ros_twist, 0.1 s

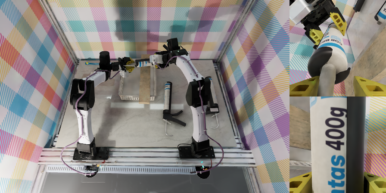R 549 -88 193, 44 58 -69, 79 12 61, 49. L 514 65 203, 25 -96 -13, -30 6 -95, 37. Camera -189 -9 980, 51 0 -86, -1 -100 -1

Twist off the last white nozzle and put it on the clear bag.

right_twist: {linear: {x: 0.000, y: 0.000, z: 0.000}, angular: {x: 0.00, y: 0.00, z: 0.00}}
right_gripper: {position: 0.006}
left_twist: {linear: {x: 0.000, y: 0.000, z: 0.000}, angular: {x: 0.00, y: 0.00, z: 0.00}}
left_gripper: {position: 0.036}
